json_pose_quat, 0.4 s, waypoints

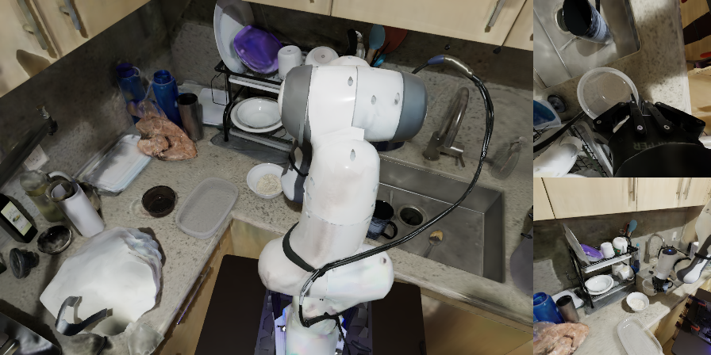R 417 32 67, 16 -10 -98, -81 56 -19, 11. Camera -328 55 997, 65 11 -75, 16 -99 -1
{"arm": {"position": [0.417, 0.032, 0.067], "rotation": [0.046, -0.462, 0.882, -0.083], "gripper": 0.011}}

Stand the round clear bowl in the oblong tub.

{"arm": {"position": [0.421, 0.031, 0.065], "rotation": [0.042, -0.461, 0.882, -0.084], "gripper": 0.000}}
